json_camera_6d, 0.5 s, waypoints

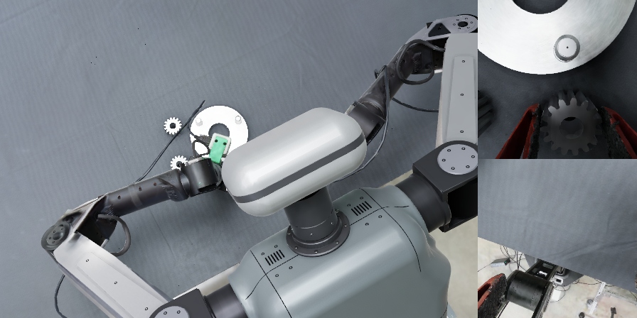R 180 32 1279, -20 40 89, 73 -55 41, 92. L -56 36 1372, 8 -2 100, 95 32 -7, 42. Camera 1368, 0 -23 -97
{"right": {"position": [0.180, 0.032, 1.279], "rotation": [-0.658, -0.732, 0.178, 0.726, -0.551, 0.412], "gripper": 0.092}, "left": {"position": [-0.056, 0.036, 1.372], "rotation": [0.314, -0.948, -0.044, 0.946, 0.317, -0.071], "gripper": 0.042}}

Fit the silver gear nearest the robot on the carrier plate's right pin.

{"right": {"position": [0.180, 0.032, 1.279], "rotation": [-0.658, -0.732, 0.178, 0.726, -0.551, 0.412], "gripper": 0.092}, "left": {"position": [-0.056, 0.032, 1.356], "rotation": [0.314, -0.948, -0.045, 0.946, 0.317, -0.072], "gripper": 0.000}}
